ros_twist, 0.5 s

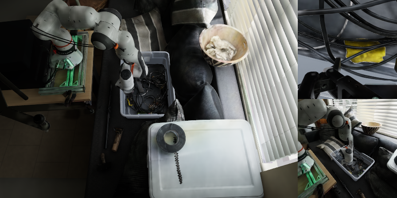R 363 -182 -270, -1 0 -100, 24 -97 0, 87. Camera 472 -909 1149, 2 45 -89, 100 -6 0

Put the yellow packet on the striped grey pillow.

twist: {linear: {x: 0.000, y: -0.001, z: -0.026}, angular: {x: 0.00, y: 0.00, z: 0.00}}
gripper: {position: 0.086}
